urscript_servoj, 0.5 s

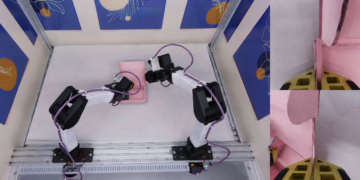R joints 20 103 69 -18 -23 9, 411 -88 103, 40 56 -73, 43 -82 -39, 1. L joints -42 107 62 -18 -20 -36, 349 68 28, 54 -2 -84, -1 -100 2, 6. Camera -179 -11 955, 51 -1 -86, -2 -100 0
servoj([0.3489, 1.8010, 1.2104, -0.3205, -0.3947, 0.1536]) # right
rq_move(252) # right
servoj([-0.7356, 1.8633, 1.0780, -0.3139, -0.3491, -0.6337]) # left
rq_move(239) # left

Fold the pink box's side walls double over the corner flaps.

servoj([0.5443, 1.8292, 1.3209, -0.4901, 0.1142, 0.4341]) # right
rq_move(255) # right
servoj([-0.7360, 1.8661, 1.0811, -0.3117, -0.3451, -0.6281]) # left
rq_move(255) # left
